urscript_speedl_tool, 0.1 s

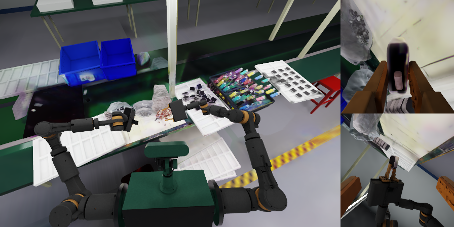R -40 860 661, -93 36 -10, 31 59 -74, 69. L -266 878 606, 5 90 43, -24 43 -87, 15. Camera 1001, 0 79 62, 100 0 0

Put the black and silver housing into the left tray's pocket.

speedl(in_tool([0.000, 0.000, 0.000, 0.00, 0.00, 0.00]), a=5) # right
rq_move(15) # right
speedl(in_tool([-0.322, 0.267, -0.005, -0.87, -0.23, -1.54]), a=5) # left
rq_move(255) # left
